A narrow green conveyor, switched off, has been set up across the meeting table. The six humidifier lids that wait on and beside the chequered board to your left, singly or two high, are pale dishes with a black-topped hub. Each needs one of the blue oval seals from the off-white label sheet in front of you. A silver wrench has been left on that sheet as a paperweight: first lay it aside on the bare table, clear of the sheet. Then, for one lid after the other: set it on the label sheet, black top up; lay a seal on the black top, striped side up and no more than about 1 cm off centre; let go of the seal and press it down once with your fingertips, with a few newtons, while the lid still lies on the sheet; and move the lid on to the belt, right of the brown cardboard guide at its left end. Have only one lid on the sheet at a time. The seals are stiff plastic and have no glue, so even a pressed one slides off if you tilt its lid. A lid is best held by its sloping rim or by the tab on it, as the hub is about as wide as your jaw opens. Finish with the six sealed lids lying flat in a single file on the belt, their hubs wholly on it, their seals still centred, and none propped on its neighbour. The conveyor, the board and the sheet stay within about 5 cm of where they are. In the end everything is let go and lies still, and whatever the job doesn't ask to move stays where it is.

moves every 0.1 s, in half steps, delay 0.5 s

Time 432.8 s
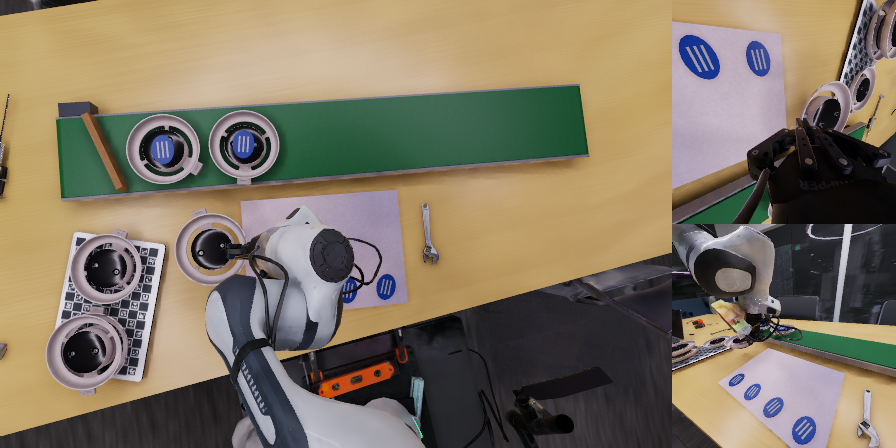C584 R474700249455589500411455499006e540575161

R648498521
R628506520
R611514519
R583530519497494497493
R560544518497494497493
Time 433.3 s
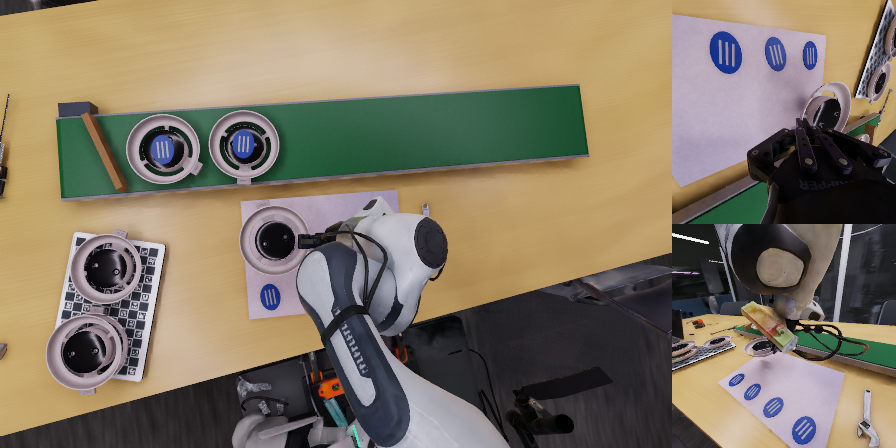C584 R505701254453589501411453500006e549574159

R533550520495494496493
R516548521497496497493
R507540524
R504534527
R506528528
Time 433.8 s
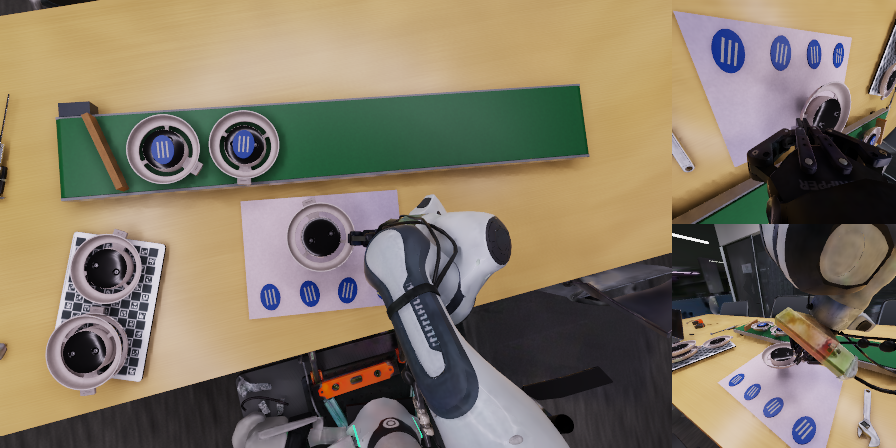C584 R528704256453588501412453499006e552574160

R504526529
R504518529
R506512528
R506506528
R506502528
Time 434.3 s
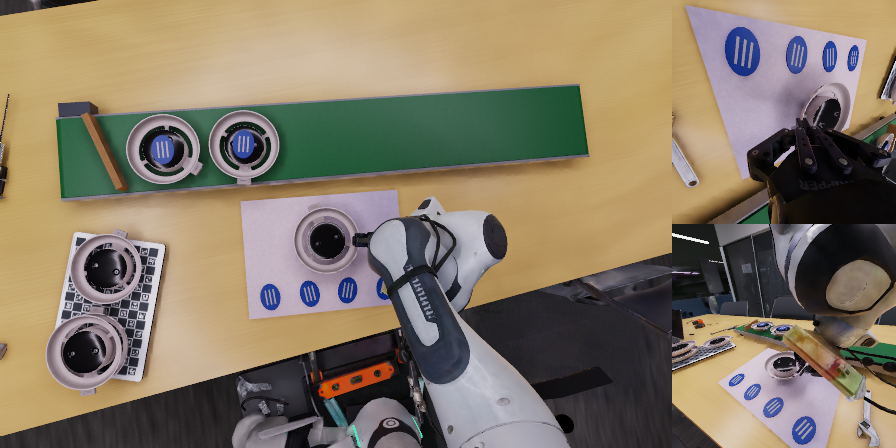C584 R530712254453588498412453499006e550576167

R506502528
R506502528
R504504524
R504504517
R502504510
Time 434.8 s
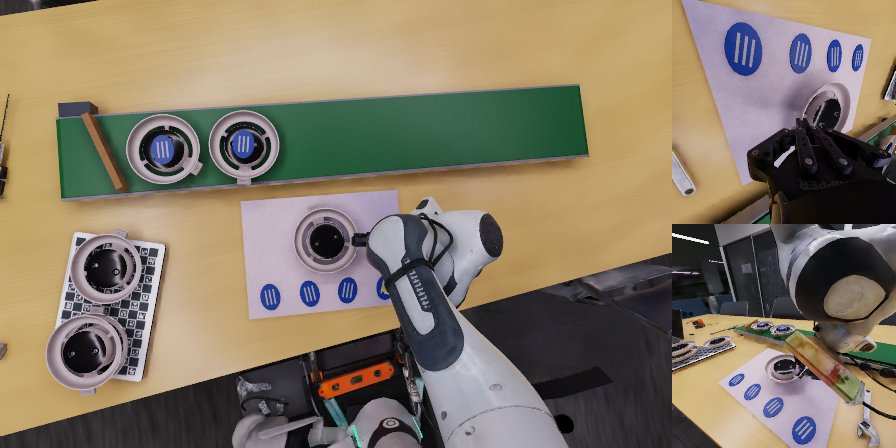C584 R530714254453588498412453499006e549577169

R502502504
hold
hold
R500496497
R500496497
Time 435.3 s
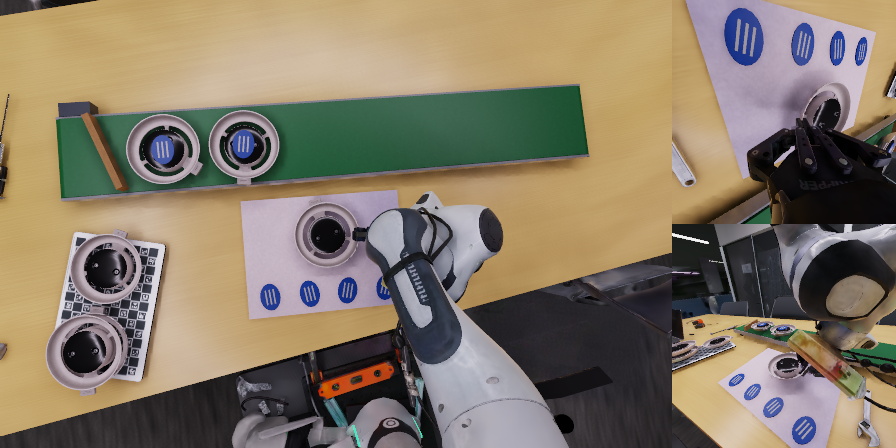C584 R531714258454589499411454498006e549577171

R500496497
R500496497
R500496497
R498496496
R498496496
R498496496
R500496497
R500498497
R499498494
R499500494
R499500494
R501500496
R500500497499500502533
R501500498499500502533
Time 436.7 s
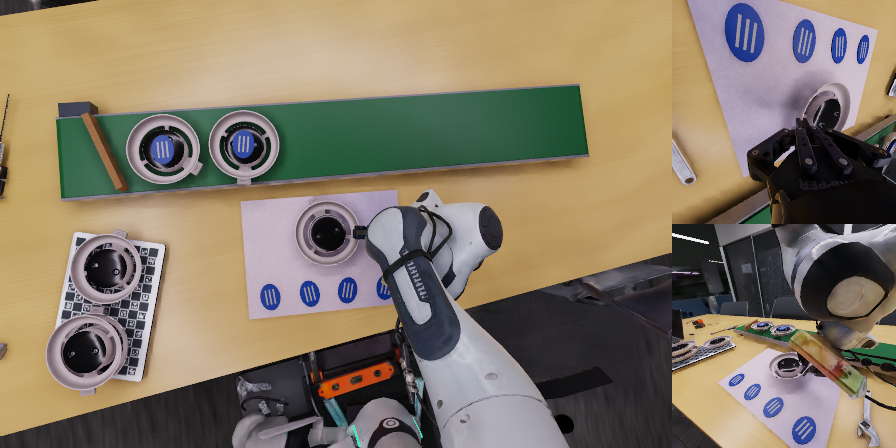C584 R531714259454589499411454498006e548577171

R501500498500500500532
R498500499499500502523
R508482499499500502515
R517466498497500500506
R523442478499502489500
R528426456498506477500
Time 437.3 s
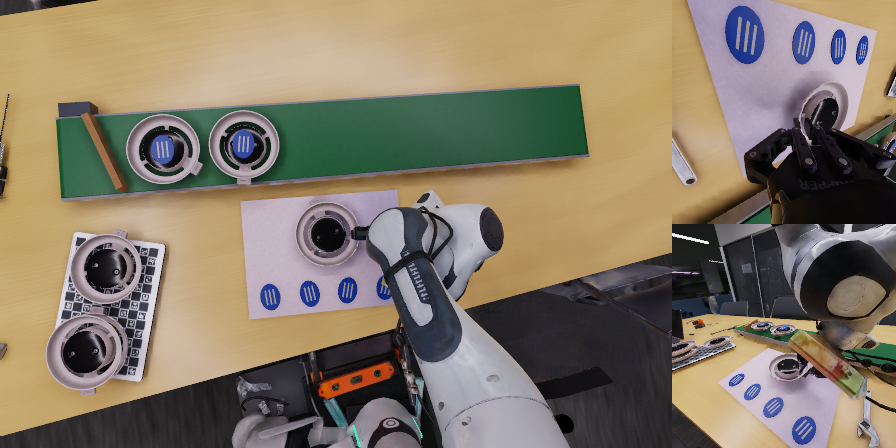C584 R531714258454589500411454498020e549577171

R505438409498514462500
R481456373501520452500
R456490352503522446500
R443514346506522445500
R462546383507520454500
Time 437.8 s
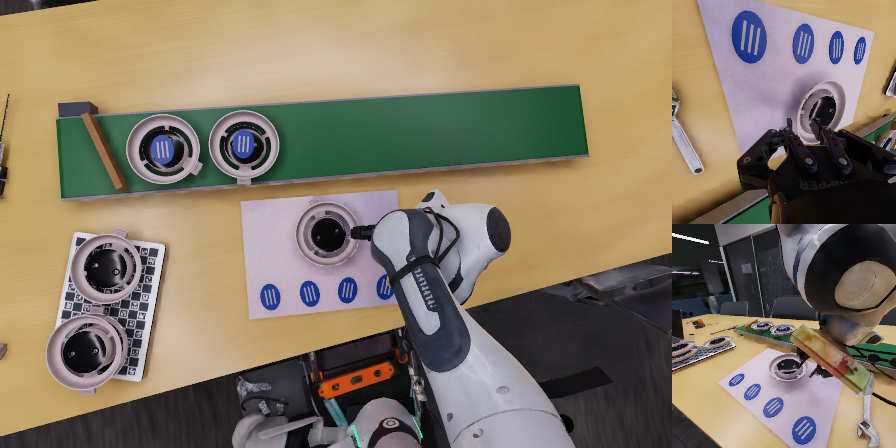C584 R533710258456590500410456498039e550576166

R483570424509518461500
R502576466506514474500
R509574492504510485500
R508552509501506493500
R506534515501506496500
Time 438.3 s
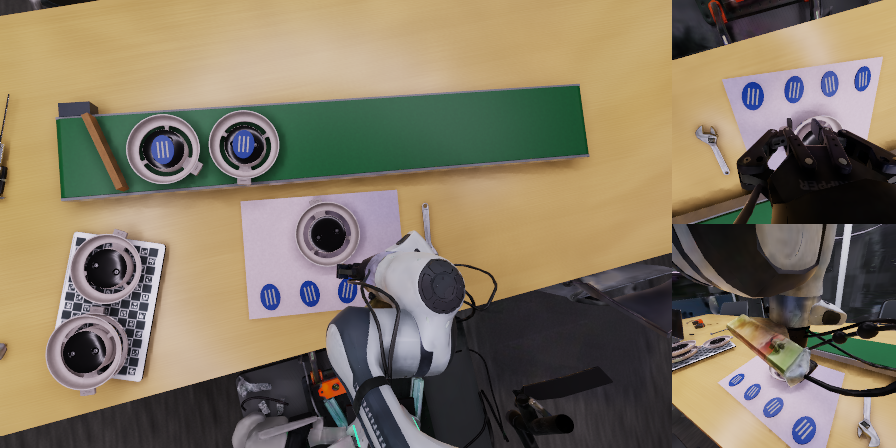C584 R528706236485599500401485506039e556571144

R503520515
R499510517
R497506516
R499506514
R497506513
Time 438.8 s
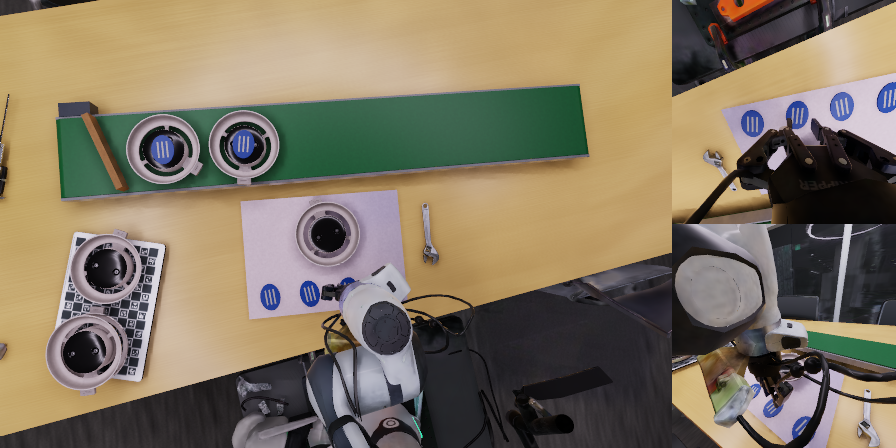C584 R527717227497600504401497512039e552571143

R498506512
R499504507
R499502504
hold
hold
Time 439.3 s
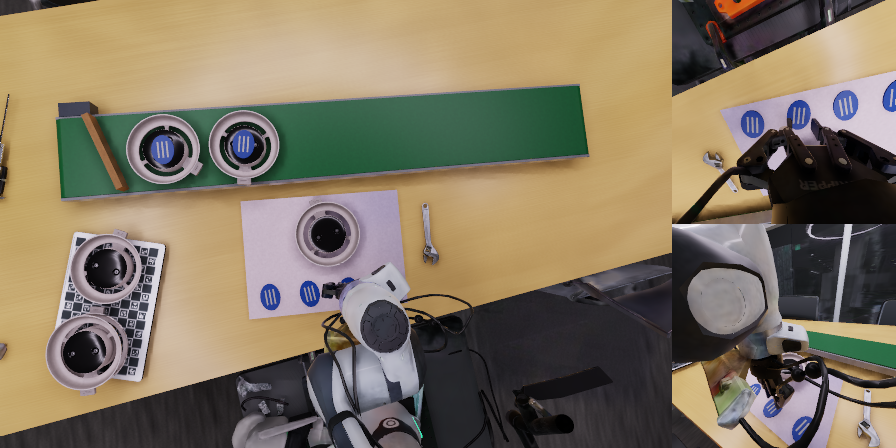C584 R527718228499600504401498513039e552571146

hold
hold
R501502493497500500522
R499508489497500500522
R500508487494500501520
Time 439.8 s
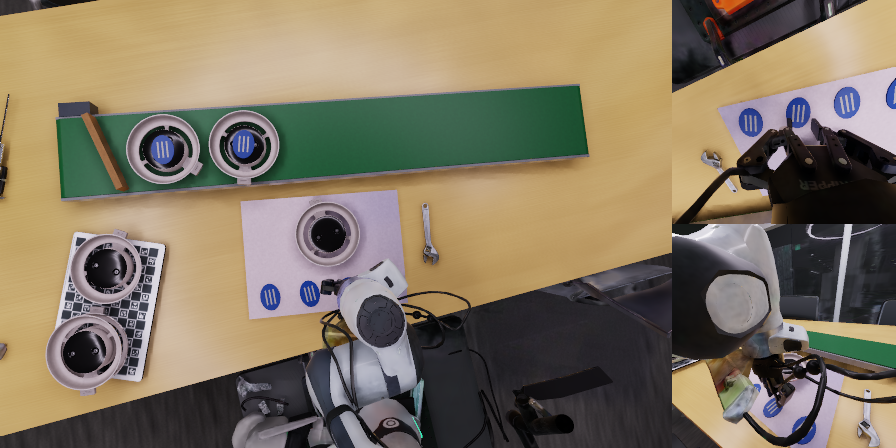C584 R527719229499600504401499514039e551572148

R500514484494500501511
R501516483493500499500
R501514483494500501500
R501516483494500501500
R501516483493500499500
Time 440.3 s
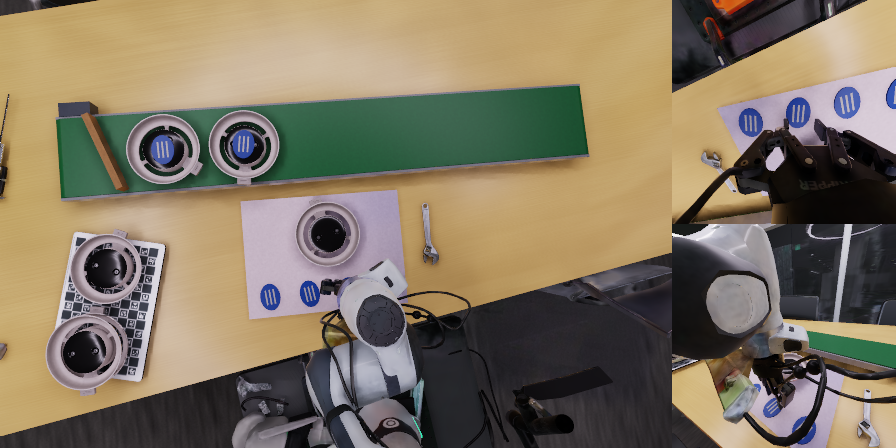C584 R527719229499600504401499514055e551572148

R500514484
R501514483494500501500
R501516483493500499500
R500514484
R501514483494500501500
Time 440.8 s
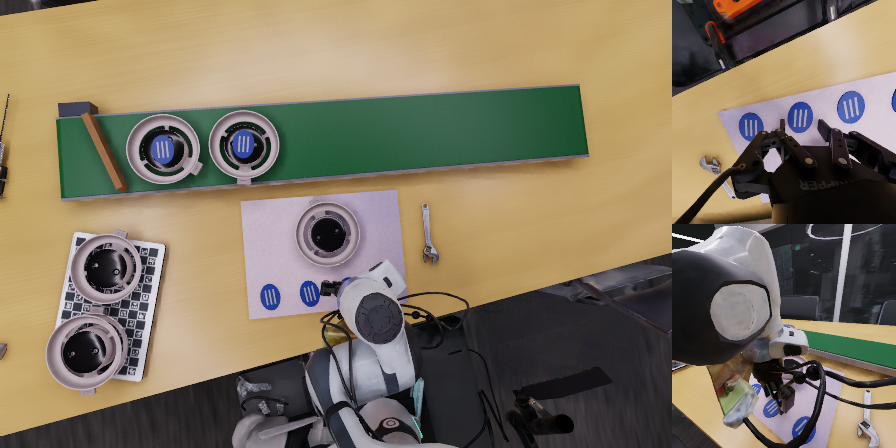C584 R527721228500600502401500514062e550572150

R502520478493500499500
R502520478493500499500
R503526474490500500500
R500500500500500500500
hold
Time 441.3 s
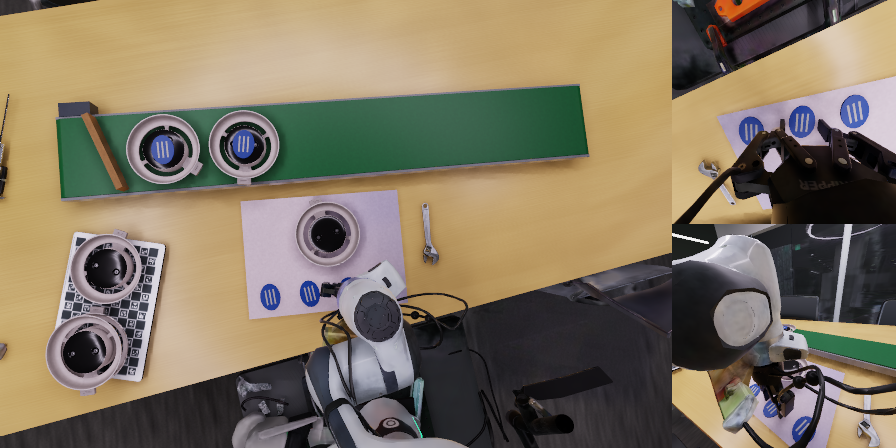C584 R528723226500600500401500514062e550572151

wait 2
R500500500500500500460
R500502500500500500460
R501502498500500500460
R508506496497502500460
R512508495497502500460
R512508495497502500460
R512486495497502500460
R512464495
R509430502497500500490
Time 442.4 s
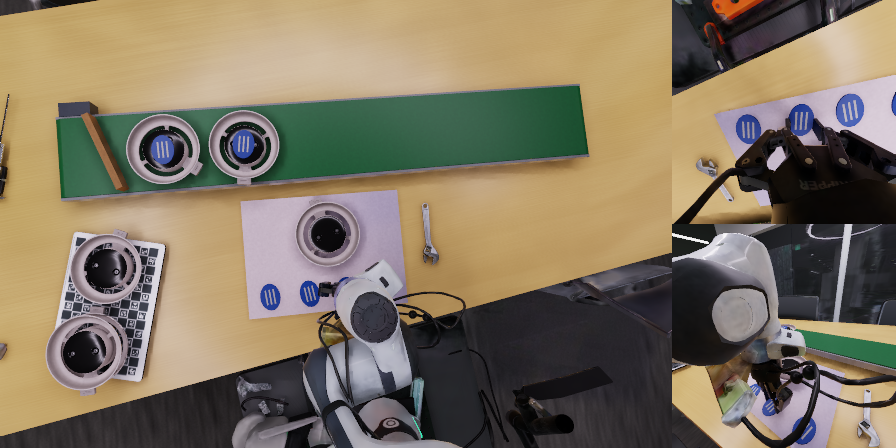C584 R526722227500600501401500513044e550572151

R501396508497496500490
R481396549499492502490
R461408585499488502490
R449442609497484500490
R439474621494482501490
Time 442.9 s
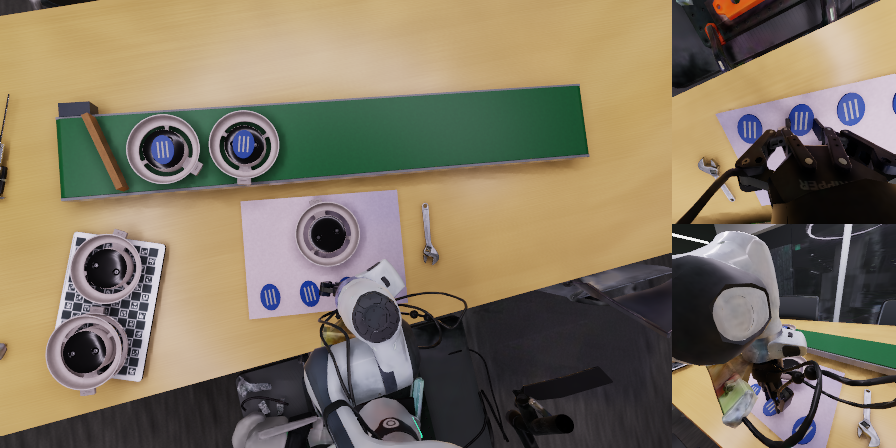C584 R527720227501600500401500514044e550572149

R437502617492484501490
R441516609490484500490
R449530587490486500490
R454534568490488500490
R465534539492490501490
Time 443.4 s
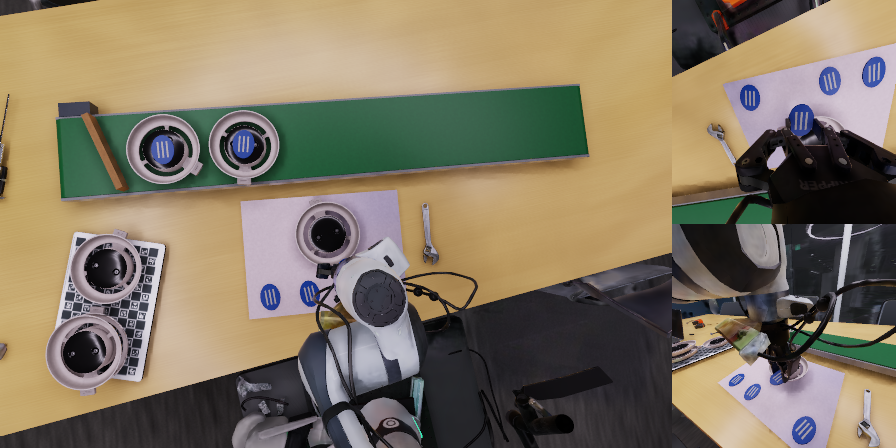C584 R523705241500600504401500512044e551572146

R473532520492490501490
R481524505493492502490
R482518500495492503490
R483508499497492503490
R483500499499492504490
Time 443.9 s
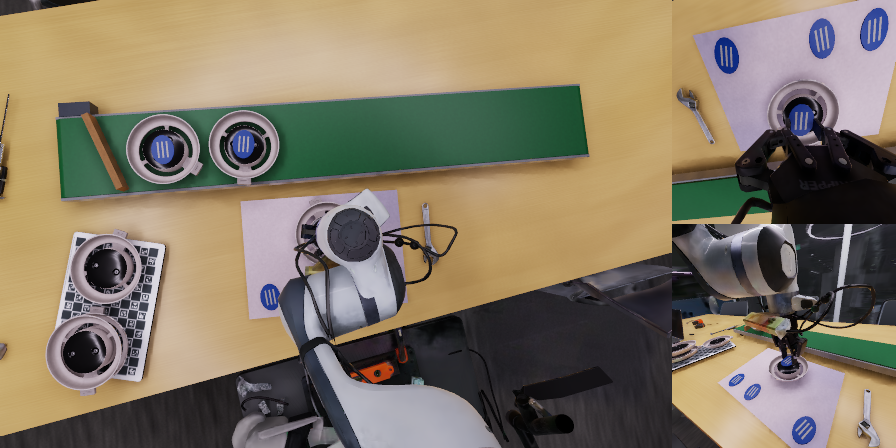C584 R516709260501600503400501507044e545575164

R482496500499494504490
R482494500499494504490
R482494500499494504490
R483494499499494504490
R483496499499496504490
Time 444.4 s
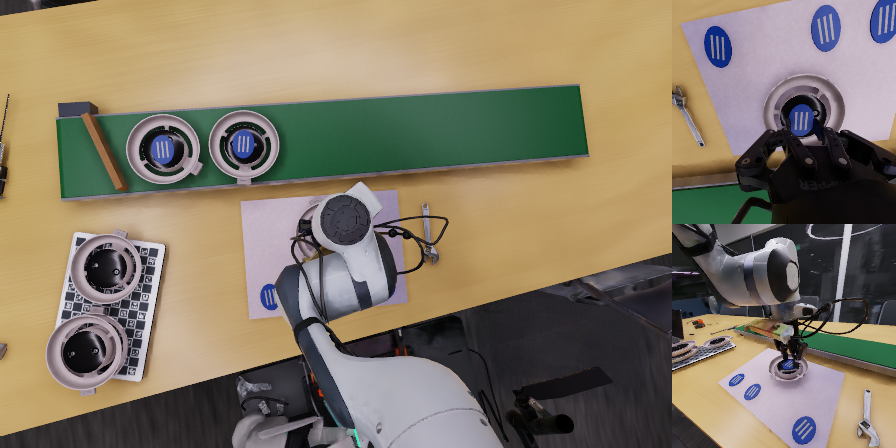C584 R516713260502600500400502506044e543577170

R488496498
R494498498
hold
hold
hold
hold
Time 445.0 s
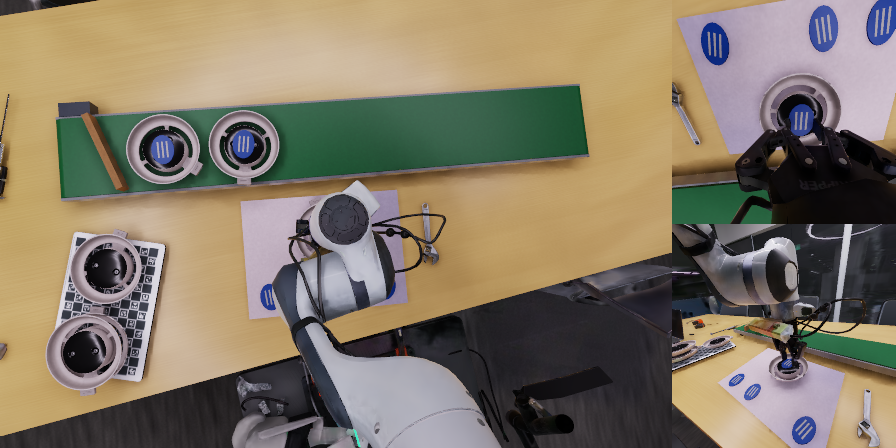C584 R514713261501600500400501503044e543577170

hold
hold
hold
hold
R505498494
R512498489
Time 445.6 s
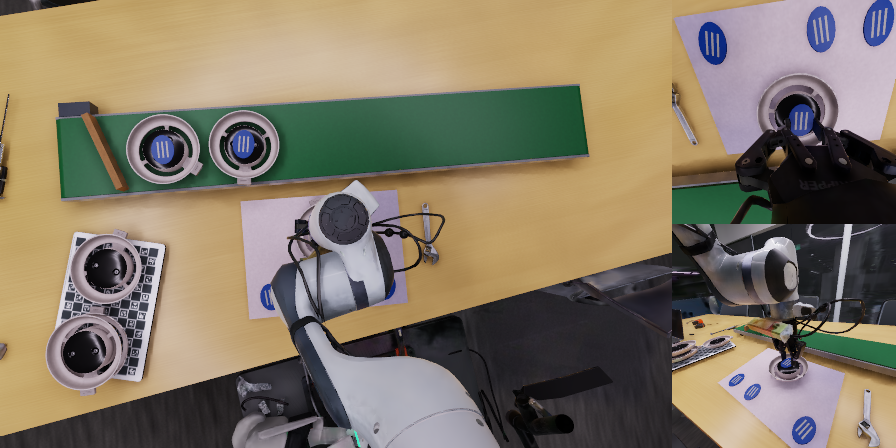C584 R514713261500600500400500503044e543577170

R512498489
R510498488
R507498488
R505496488
R503496490
R503496490
R505496491
R504496493
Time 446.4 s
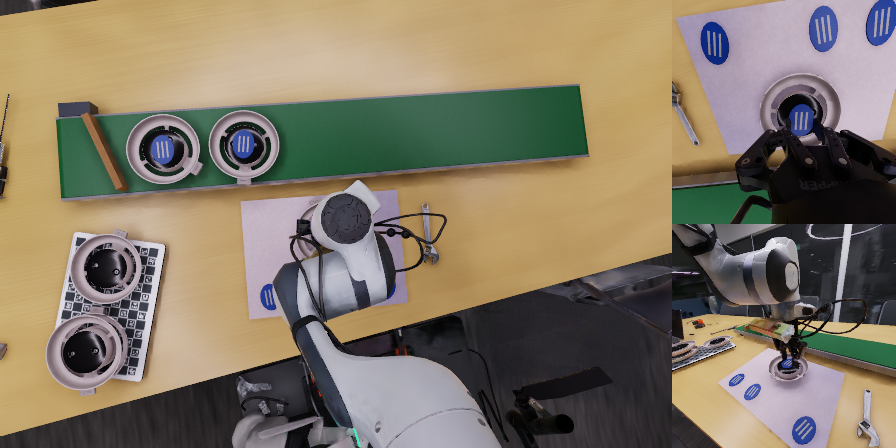C584 R514713261500600500400500503044e543577170

R502494494
R503496497
hold
hold
hold
hold
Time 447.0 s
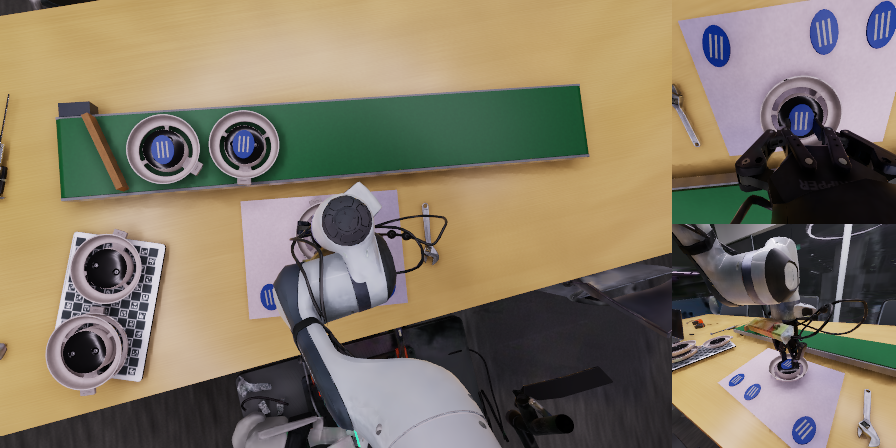C584 R515713260500600500400500503044e543577169

hold
R502502501500500500526
R500502503500500500526
R500502503500500500526
R499502502500500500520
R499502502500500500511
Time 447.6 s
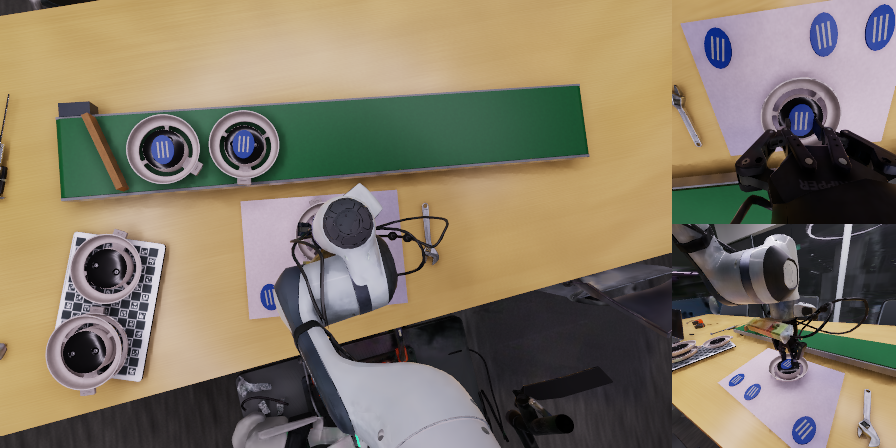C584 R515712259500600500400500503044e544577168

hold
hold
hold
R496494505502500501460
R496486507503500500460
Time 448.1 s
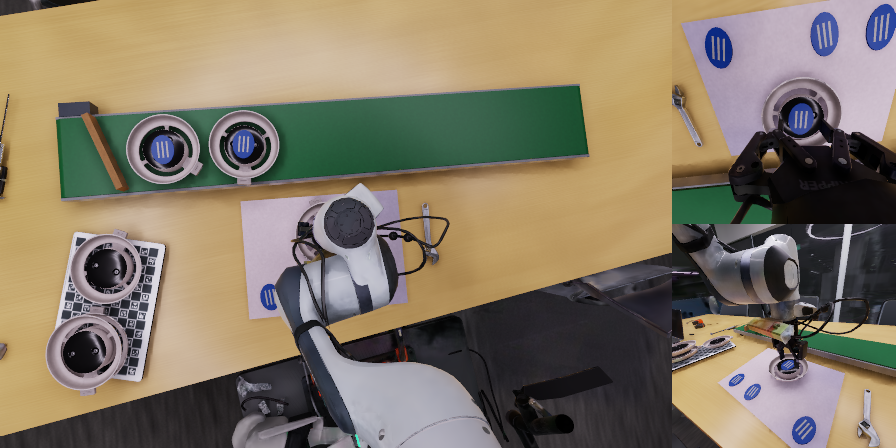C584 R515712259500600500400500503070e544577168

R496486507504500501460
R496486507504500501460
R498492506502500501460
R499500502500500500460
R498506499498500499469
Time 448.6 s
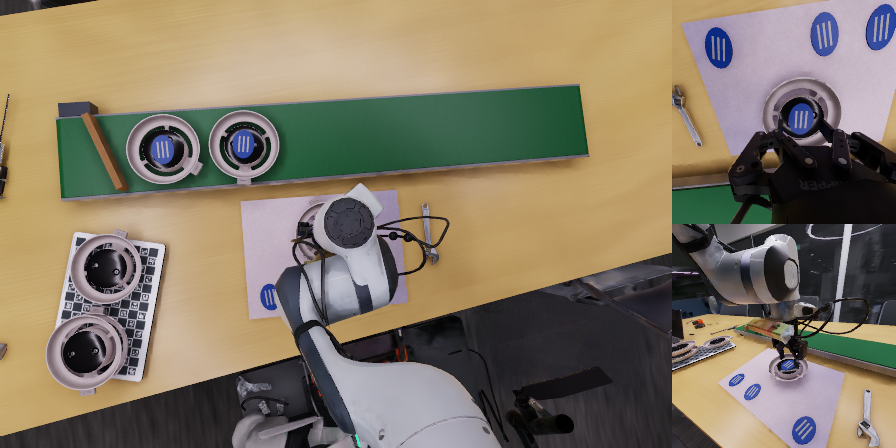C584 R515712259500600500400500503063e544577168

R500510497498500499479
R501514496496500499488
R501518493
R501514496
R500510497
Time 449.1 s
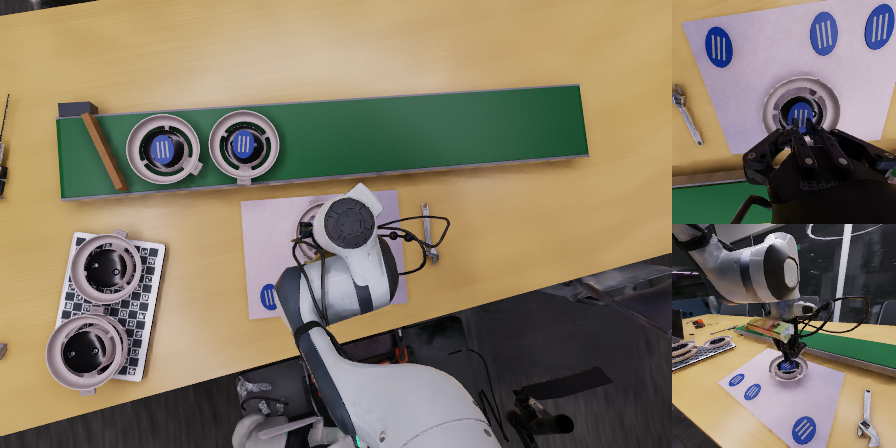C584 R515712260500600500400500503016e544577168

R500510497
R500510497
R500510497
R500510497
R500510497
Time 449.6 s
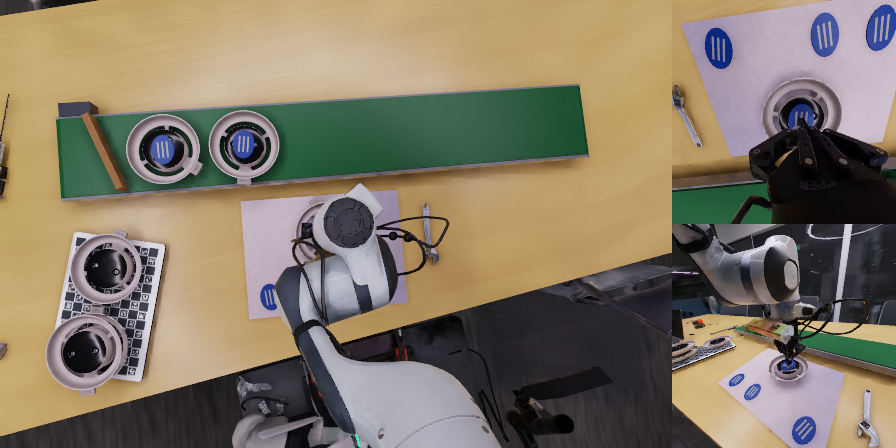C584 R515713259500600500400500503000e544577169

R500510497
R498494506502500501532
R495476512506500502532
R504462511505498509530
R511450509504498517521
R542448506504496529512
R568454499503496541500
R590464491503494547500
R602472486503494549500
R584492486503494547500
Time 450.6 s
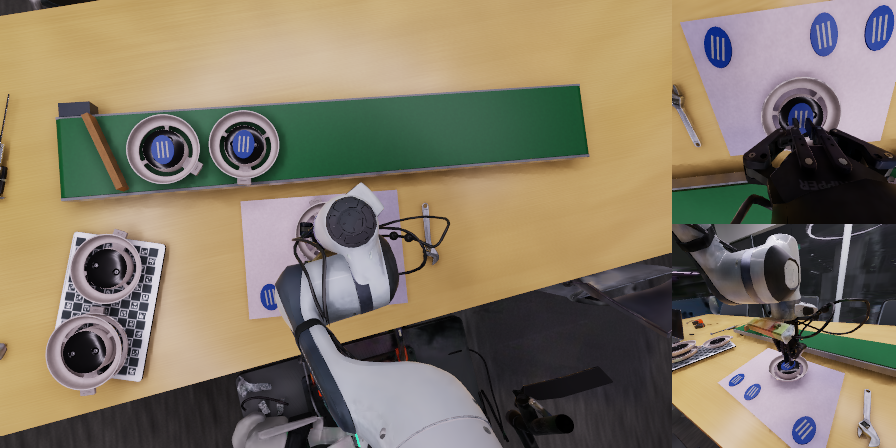C584 R515712260498600500400498503024e544577168

R563510487503494547500
R525528492503496531500
R500542497502496517500
R483542502501498506500
R478536505
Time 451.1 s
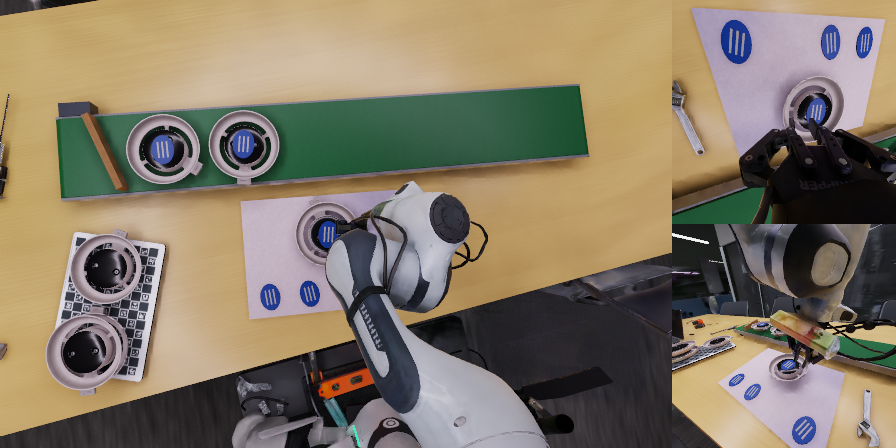C584 R530708259467594499406467501032e550575166

R485520511
R496508517
R503500521507502495500
R506496521507502495500
R506498515504502495500
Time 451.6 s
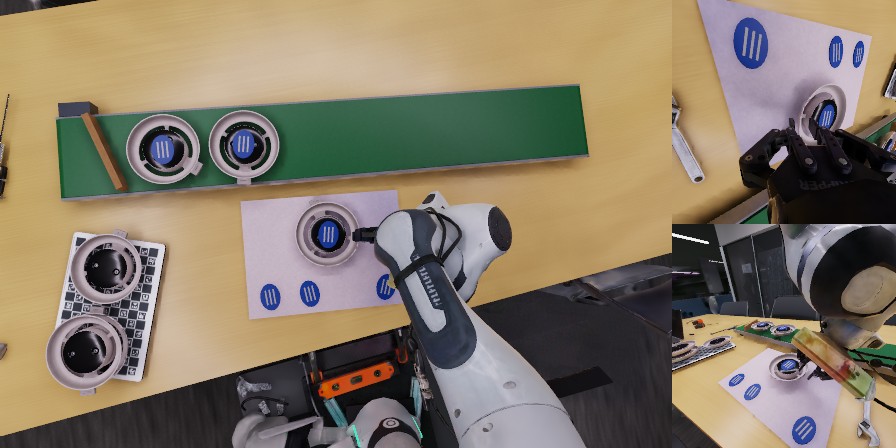C584 R532714257453588497412453499032e552577170

R504500508
R505500504
R504502501
hold
hold
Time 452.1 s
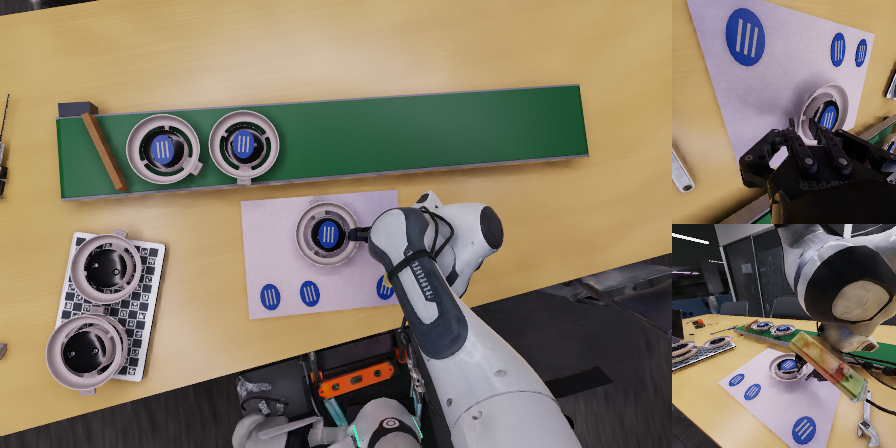C584 R531715258453588498412453498032e551578172

hold
hold
hold
hold
R500500500500500500468
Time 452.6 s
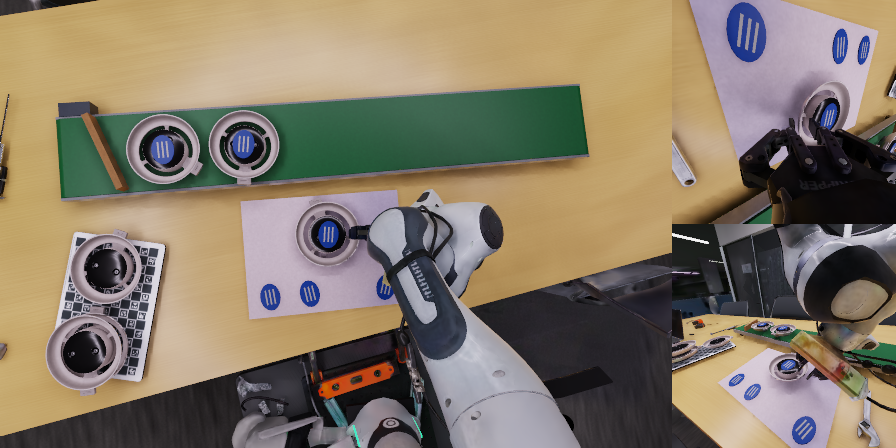C584 R531715259454589499411454498032e551578172

R500500500500500500468
R501500498500500500470
R501498498500500500480
R501500498500500500489
R500500500500500500495
R500482500500500500495
R500466500500500500495
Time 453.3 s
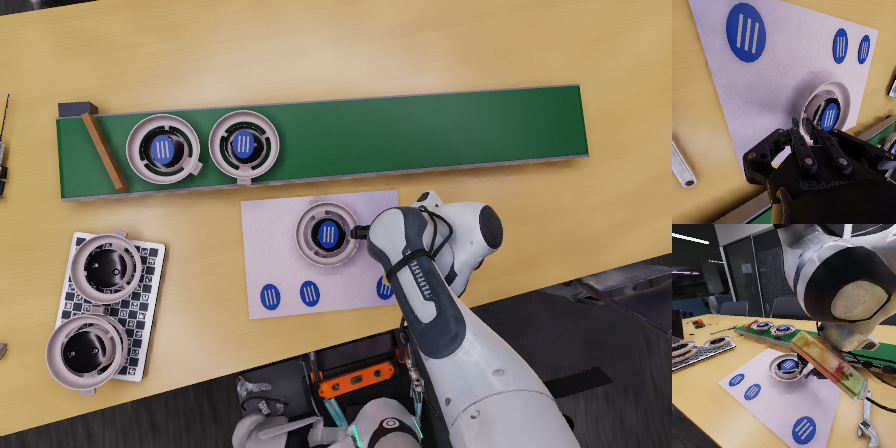C584 R531715259454589499411454498016e551578172

R500436500
R498408499
R495384522
R491372542
R490396585
R490426619
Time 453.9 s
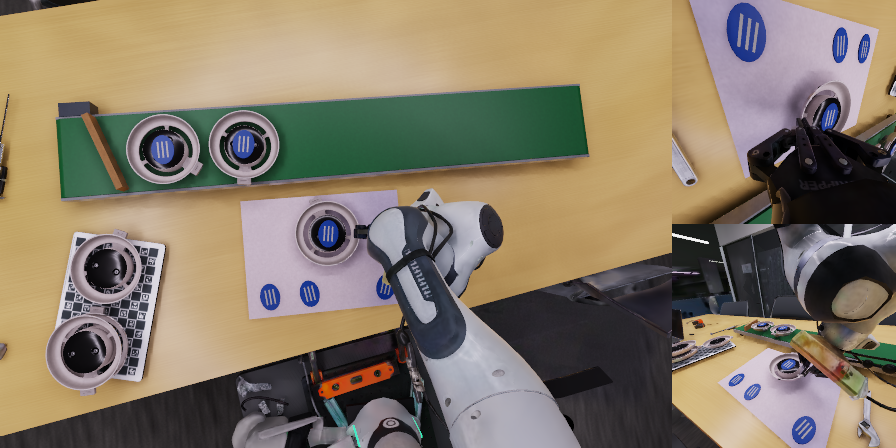C584 R531715259454589499411454499005e551577171

R492462641496496502495
R494492655493496502495
R493510653492496501495
R496514647492496501495
R497514630492496501495
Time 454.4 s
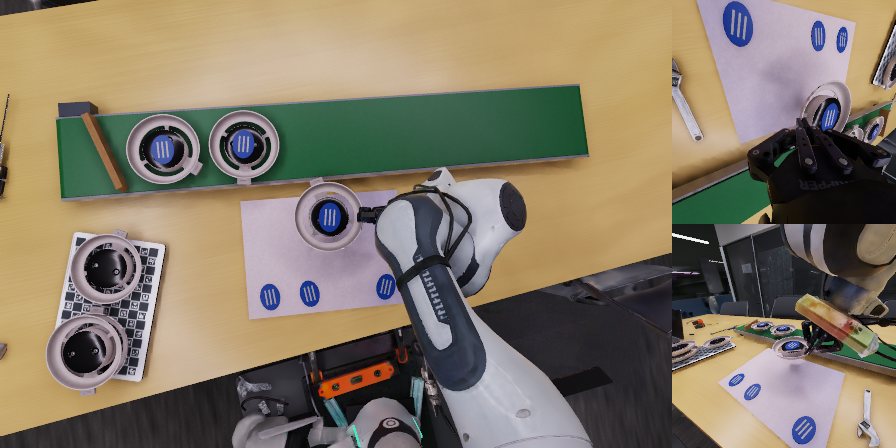C584 R530697269454589502411454499005e552576168

R500510614492496501495
R498512587493496502495
R499518567493496502495
R498522540495496503495
R498524519495496503495
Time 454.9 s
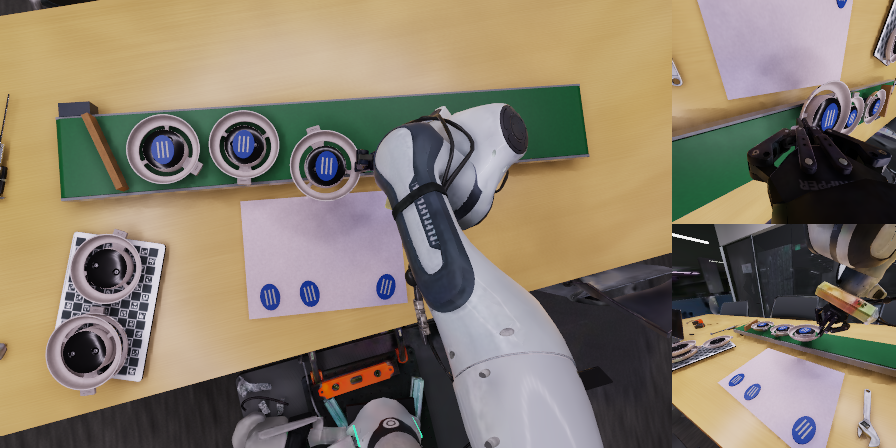C584 R528694295454589502411454499005e550584184

R495522506495496503495
R494518501496496505495
R494514501
R494510501
R495504503
